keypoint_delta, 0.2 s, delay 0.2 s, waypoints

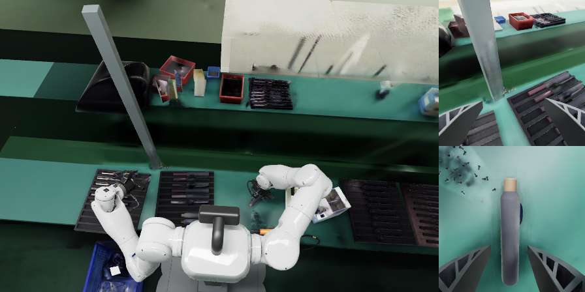R 274 1375 519, 0 100 0, -71 0 71, 45. L -370 1188 547, 37 57 74, 90 -1 -44, 90. Camera 1423, 2 85 52, 100 -2 0

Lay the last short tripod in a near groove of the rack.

R499523500503500497497500504 L500500500504500498496500502
